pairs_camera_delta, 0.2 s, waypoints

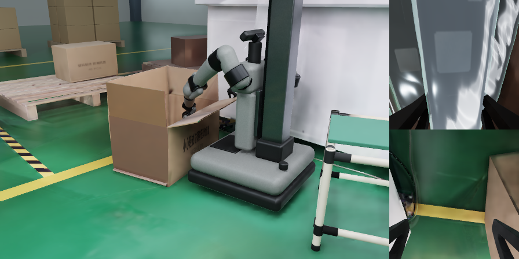R 257 -192 2175, -13 84 53, -65 33 -69, 89. L -31 91 2083, 17 93 33, 88 1 -47, 51. Camera 894, 0 -94 -34

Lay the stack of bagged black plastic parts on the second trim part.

R: position x=+0 y=+0 z=+0 rotation rx=+0.0 ry=+0.1 rz=+0.0 | L: position x=+2 y=-2 z=+2 rotation rx=+0.0 ry=-0.2 rz=+0.0 grip=-11
